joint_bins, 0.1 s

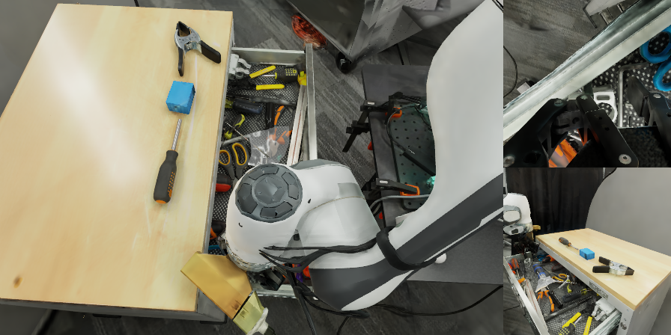R joints 51 31 -16 -120 21 156 144, 496 344 -95, 6 7 -100, 82 -57 1, 36. Camera 483 448 559, 3 -45 -89, -100 -8 1

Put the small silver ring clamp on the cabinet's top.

127 129 129 128 129 130 127 110
